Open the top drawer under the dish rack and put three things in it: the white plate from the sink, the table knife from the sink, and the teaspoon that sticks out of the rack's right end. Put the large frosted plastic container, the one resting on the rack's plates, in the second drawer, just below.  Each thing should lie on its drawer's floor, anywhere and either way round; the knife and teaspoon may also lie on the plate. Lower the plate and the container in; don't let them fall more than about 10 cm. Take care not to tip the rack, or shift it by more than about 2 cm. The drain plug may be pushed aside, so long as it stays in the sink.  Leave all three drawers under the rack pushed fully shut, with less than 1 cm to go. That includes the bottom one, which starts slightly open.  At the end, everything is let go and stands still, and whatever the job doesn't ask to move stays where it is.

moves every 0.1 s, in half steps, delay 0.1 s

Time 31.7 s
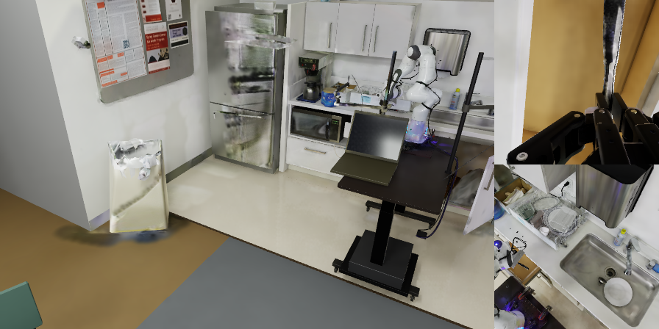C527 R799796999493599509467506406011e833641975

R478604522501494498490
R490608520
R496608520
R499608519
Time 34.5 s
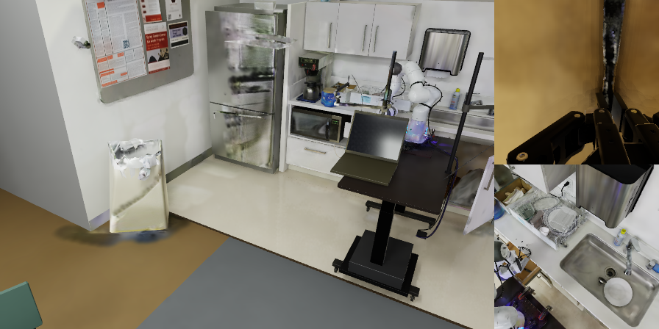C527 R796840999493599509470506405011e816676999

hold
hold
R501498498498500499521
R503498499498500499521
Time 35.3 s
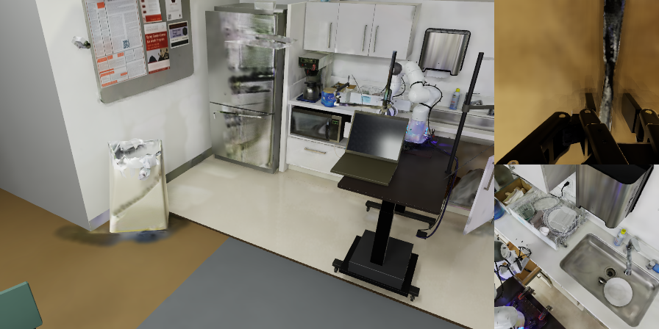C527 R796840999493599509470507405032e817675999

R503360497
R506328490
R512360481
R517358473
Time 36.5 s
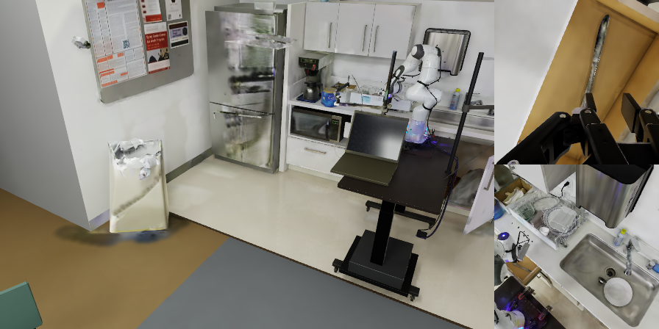C527 R813790999497600495492495400032e842639971

R606410445474448494500
R604408451476448495500
R599406458475450497500
R597406461475450499500
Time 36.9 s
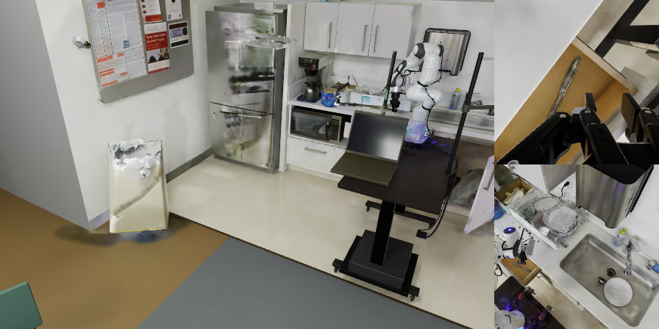C527 R831778999506598481516481403032e840634959

R597406463474450500500
R564432474484464502500
R532458485490476503500
R506480490496486505500
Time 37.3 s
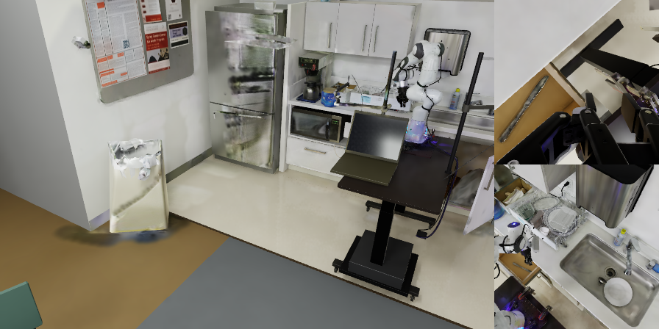C527 R845767999513595472533470411032e837631952

R495490491496490505500
R493494495498492506500
R493494495499492504500
R494494498499494504500
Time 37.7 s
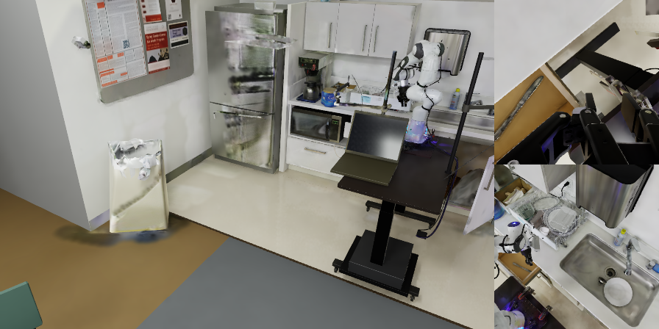C527 R846766999513595471537468412032e836631951

R493494497
R492496499
R493498501
R494498500
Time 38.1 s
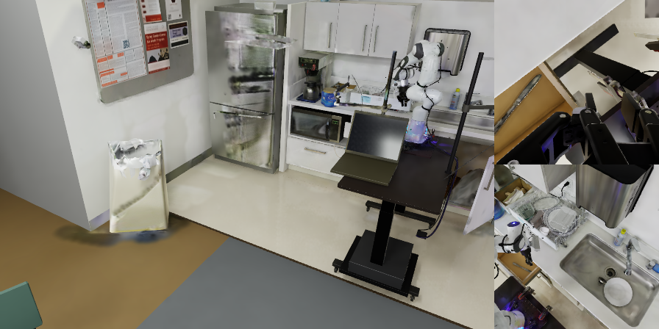C527 R846765999514595471539468414032e836631951

R496500500
hold
hold
R507502503e502500501
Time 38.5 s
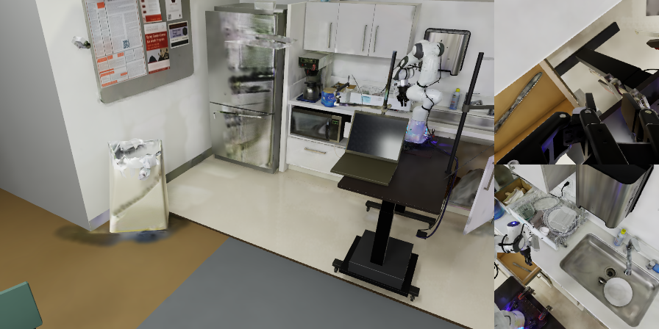C527 R845765999513595471539469414032e835631950

R525502512503496499500e510502508
R554506526503490497500e521504517
R589510542504482495500e538508530
R626518557506472491500e556512544
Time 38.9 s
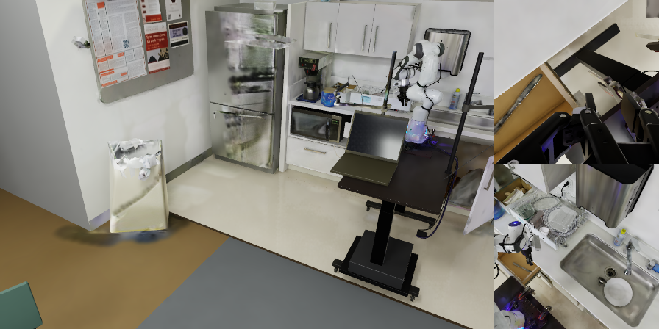C527 R849764999513595472541469414032e836631951

R656530569506466490500e574520558
R680542572505460487500e591526569
R704552571501456487500e606534575
R722562565499452487500e617542575
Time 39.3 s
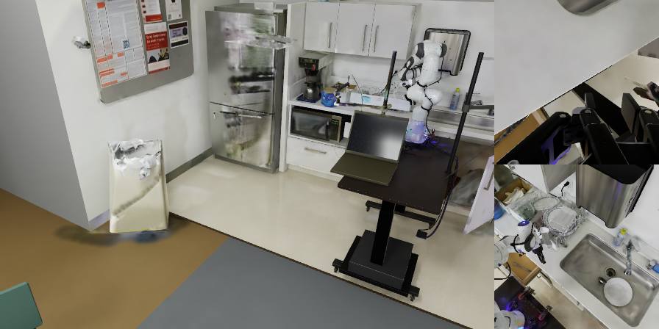C527 R872764999524594477552467421032e843633955

R732572554495448485500e624552573
R738580539491444484500e626558568
R737588522487442484500e627566559
R730594506484442485500e626570551
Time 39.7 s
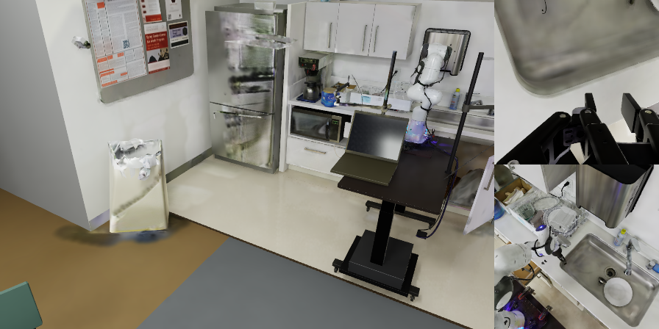C527 R908770999539590481566459437032e858637962

R717600490482440486500e623574543
R702602475478442489500e616578533
R679604466476444490500e608578526
R656602461475446492500e597576522
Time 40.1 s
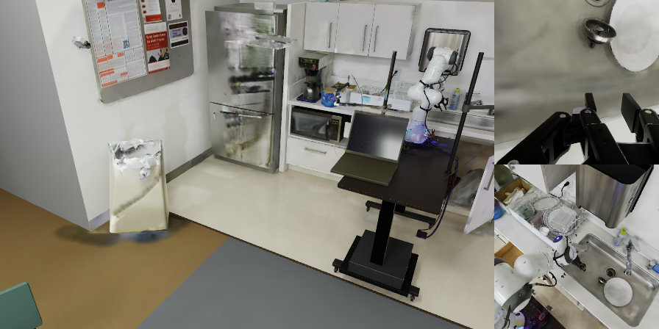C527 R943778999551584483575447461032e873645966

R627598463478450496500e586572517
R600592467479456498500e572564514
R570582476485462500500e558554512
R540568492489472500500e542544513
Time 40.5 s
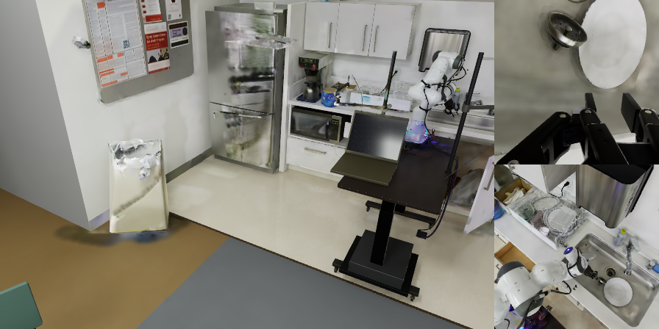C527 R965787999558580483578440484032e884653966

R513554505495478502500e528532511
R496544516499484504500
R486538518500486504500
R484536517502488505500
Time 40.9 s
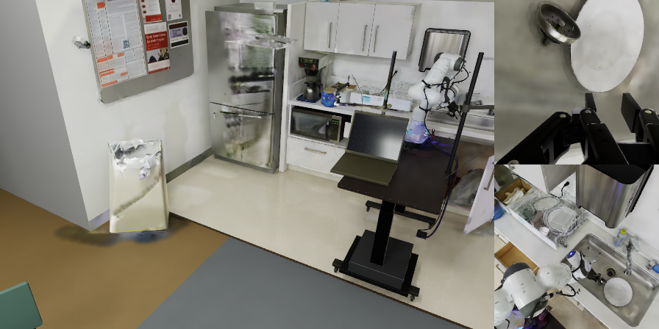C527 R970790999560578483578438491032e887656966

R483536515503490503500
R483538515503490503500
R486534509501492503500
R490526504
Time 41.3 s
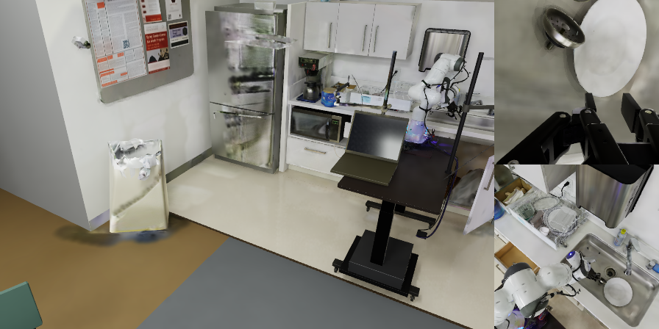C527 R969792999560579486579439494032e888656967

R497512503
R500502504
R503494503
R503494503
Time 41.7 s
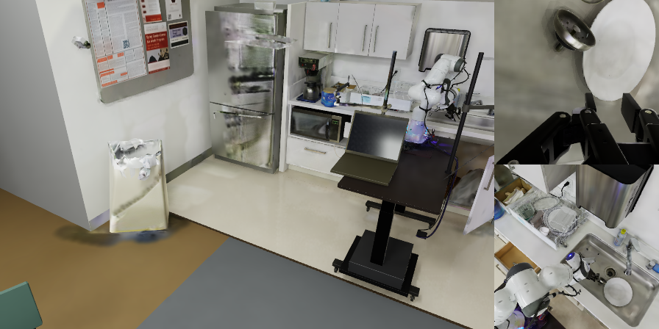C527 R968796999559580487580440495032e889658967

R500494500
R501496498
R499498497
R499498497
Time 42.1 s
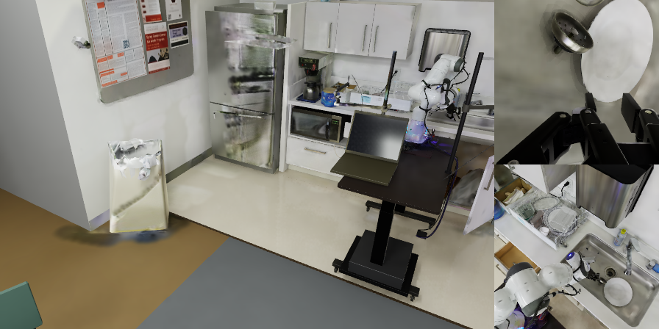C527 R969795999559579487579440494032e889658968

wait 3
R512522496497500503500
R526546495495500507500
R538570496492500510500
R548588500489498511500
R550600499490500513500
R552602499490500513500
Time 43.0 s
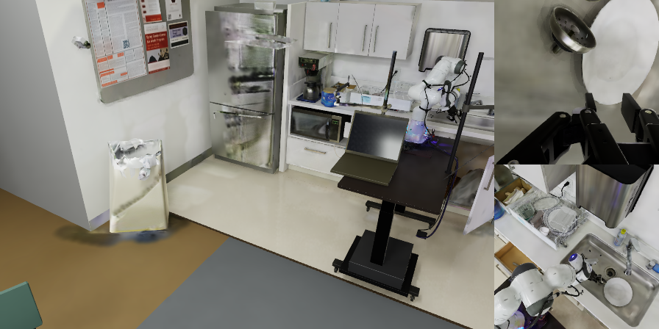C527 R973802999558580485580440496032e893663970

R552602495493500512500
R552600493494500510500
R553598491496502509500
R551594492499500508500e551594492
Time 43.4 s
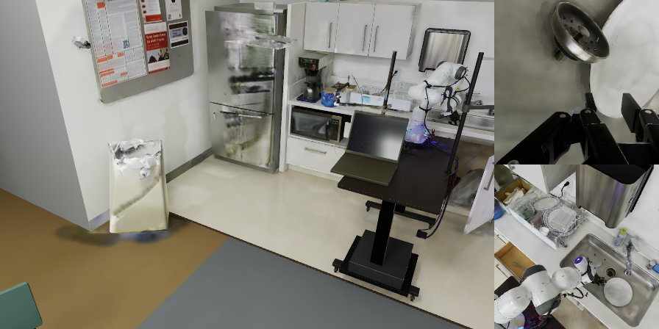C527 R979814999556581482582442498032e899674972

R538574496499500508500e541576488
R536566497500500506500
R532556500500498506500
R530548501
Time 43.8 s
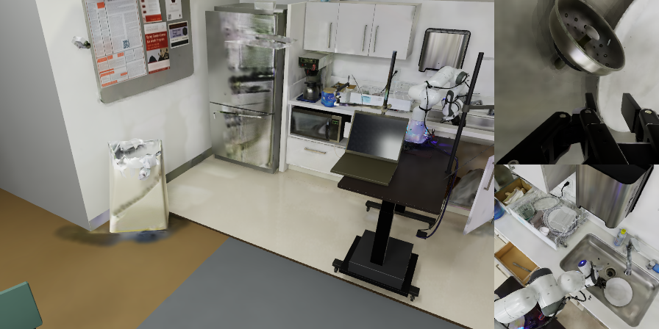C527 R985824999555581481583444498032e903684972

R525544501500496504500
R522538500
R520532499502498505500
R520528499502498505500
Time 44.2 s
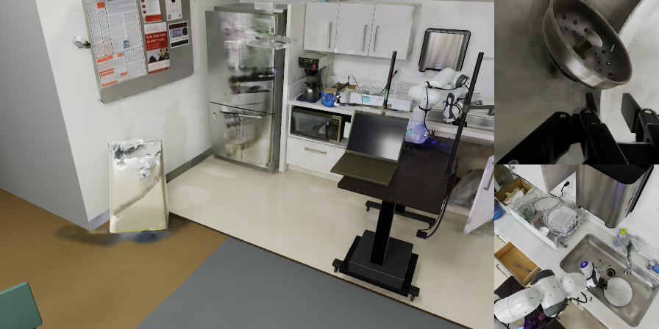C527 R988828999555581480582443498032e905689972

R522526500502496505500
R522524500501496507500
R520524499501496507500
R515522500501498507500
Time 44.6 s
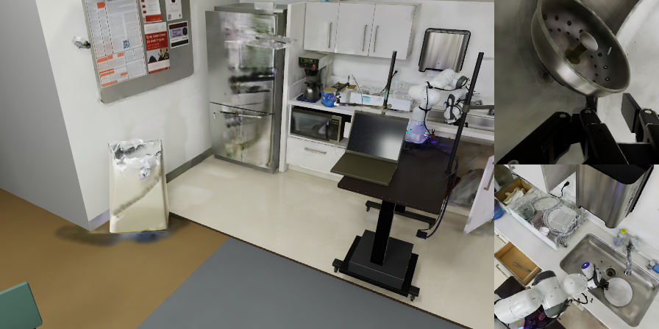C527 R991830999555581481582443498032e906691972

R508520501501498507500
R503518503501498507500
R500516504501498507500e514516480
R499516504501498507500e514516480
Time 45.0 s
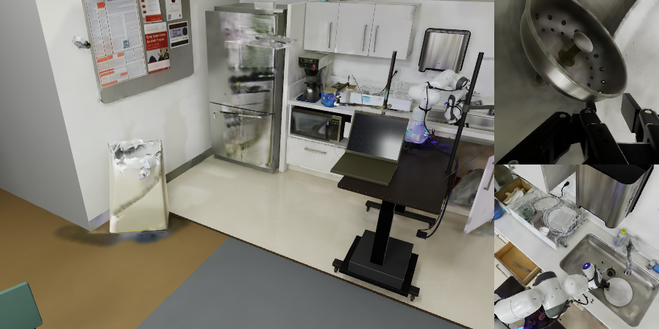C527 R992831999555581481582443498032e907693971

R499514502501498507500
R504512495
R504508495
R501504498
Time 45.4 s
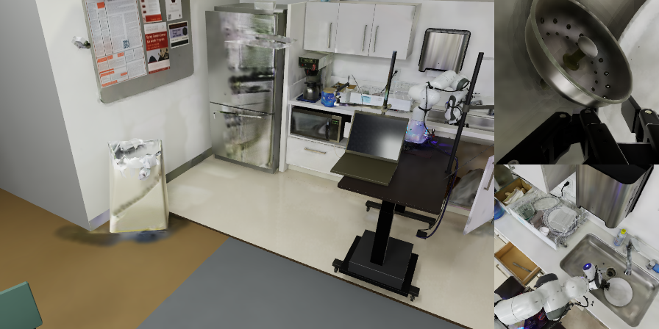C527 R992832999553583482584446498032e908694970

hold
R497498503
hold
hold
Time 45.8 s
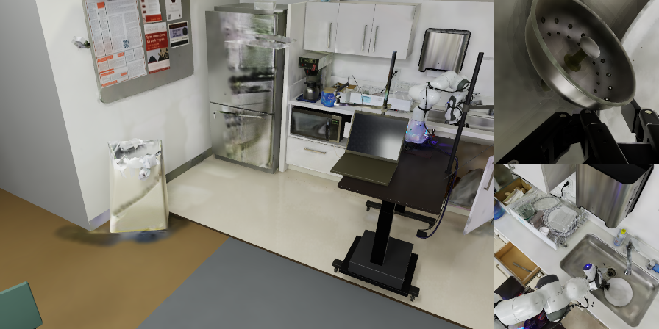C527 R992833999553583482584446498032e909695969

hold
hold
R501498498499500497468
R501498498499500497468
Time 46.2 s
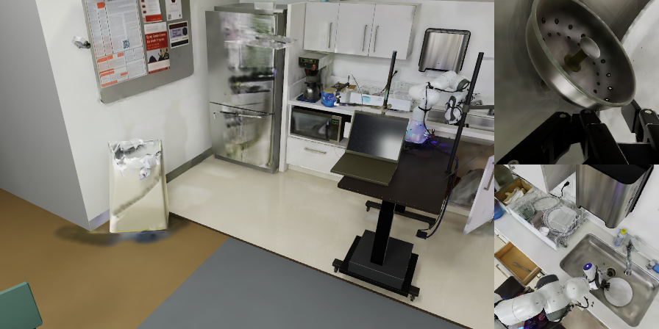C527 R992833999553583482584446498030e909695969

R501498498499500497472
R498498499501502498482
R498500499500502500485
R498500499500502500485
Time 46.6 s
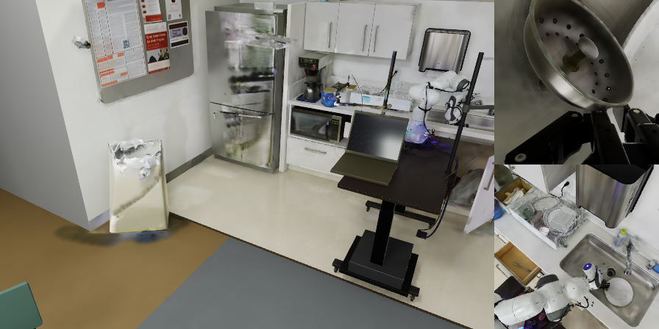C527 R992832999553583482584446499015e909695969

R501452498501502487485
R503402499500502474490
R499358497499502465490
R488330493497504464488
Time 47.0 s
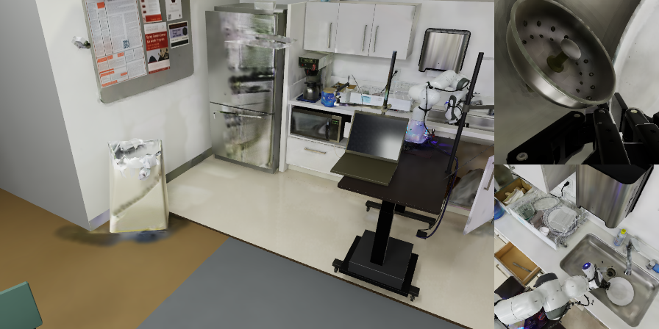C527 R995827999559578482579439498010e907691970

R475318488498506467492
R465316480499510471495
R467364474499508482500
R469360470497510481500
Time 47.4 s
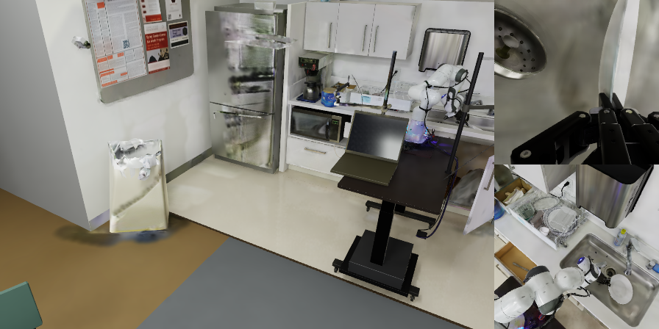C527 R994805999571568480568427497004e900676973

R469356470497514480496
R455356461497528481496
R439358458498540484496
R424386452499550491496
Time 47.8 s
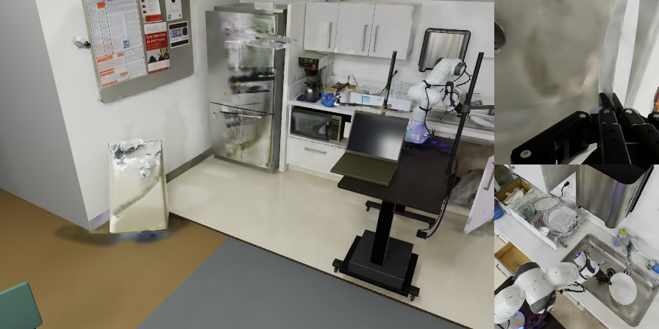C527 R992787999575560473560421492004e892665972

R417412449500554496496
R416442447500556500496
R419460444501558503496
R423470445503558503496
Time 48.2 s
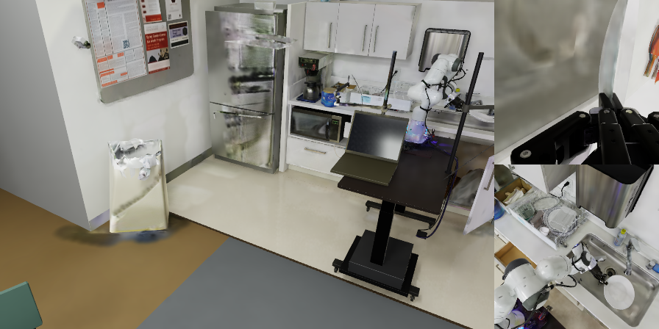C527 R982775999568557453553418478004e886659973

R428470449503558503496
R434468456503558503496
R434468461505558504496
R435468463505558504496
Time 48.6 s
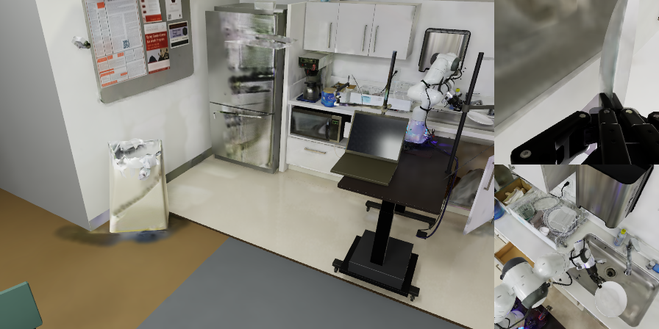C527 R972772999552557436545419463004e884658974

R434470465505558504496
R437474468504556506496
R443476475504550506496
R452480481502542505496
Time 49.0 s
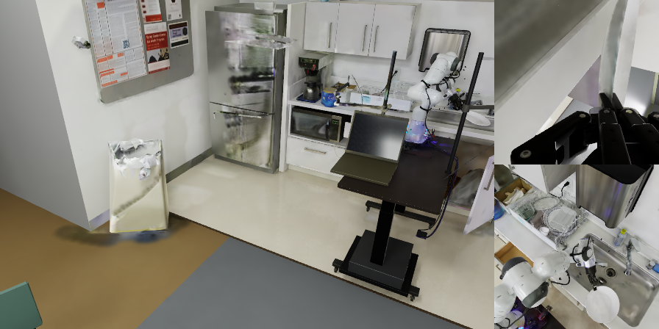C527 R963769999532559426533419451004e884658974

R466488488502530505496
R471492491502526505496
R475494492502524505496
R475494492504524506496
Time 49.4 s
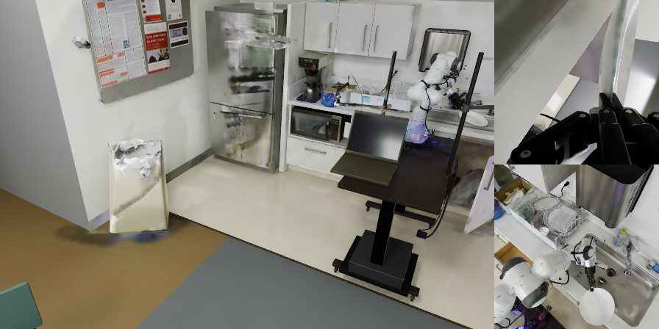C527 R958767998522559422526420447004e884658974

R478494491504522506496
R478494491504522506496
R478492489504522506496
R480492492502520505496
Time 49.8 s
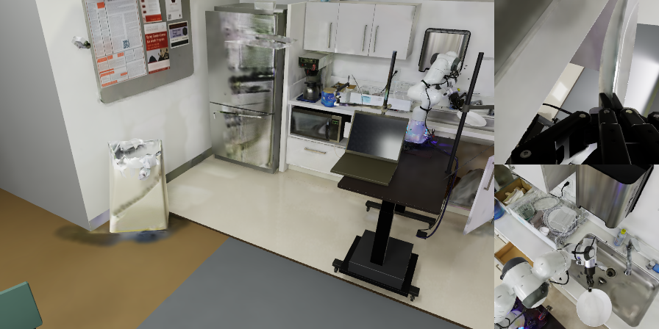C527 R955767997515559421522420444004e884658974

R484492496502516505496
R489494500502512505496
R493496501504510506496
R493496501504508506496
